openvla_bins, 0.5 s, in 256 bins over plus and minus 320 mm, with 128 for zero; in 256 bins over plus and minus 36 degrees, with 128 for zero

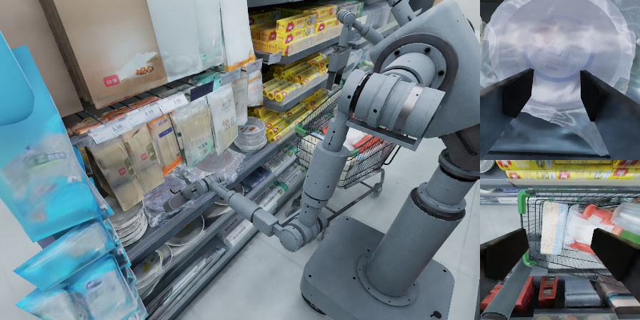R 486 -393 1348, -1 78 63, 65 -48 59, 88. L -289 179 1118, -52 28 81, 65 -48 59, 57. Camera 850, 0 -79 -61

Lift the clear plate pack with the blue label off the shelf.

128 128 128 128 128 128 254 125 124 126 136 133 148 163
